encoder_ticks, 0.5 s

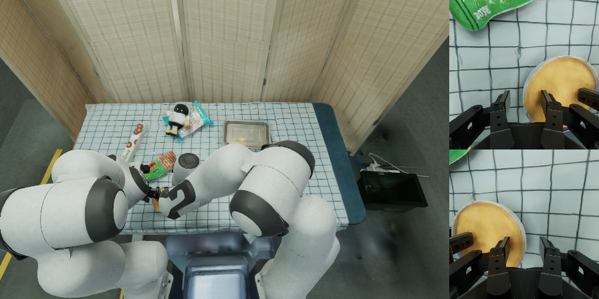R joints 41 14 12 -144 24 167 -17, 304 152 61, -1 23 -97, 3 -97 -23, 40. L joints 8 -8 -4 -171 -37 158 -8, 302 268 60, 1 -22 -97, 4 -97 22, 42. Camera -110 -26 1099, 54 -1 -84, -1 -100 1
2516,2212,2183,415,2318,3945,1854,40,2144,1953,2008,108,1631,3840,1956,42

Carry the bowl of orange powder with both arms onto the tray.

2514,2218,2185,419,2321,3948,1849,40,2144,1963,2008,112,1629,3842,1966,42
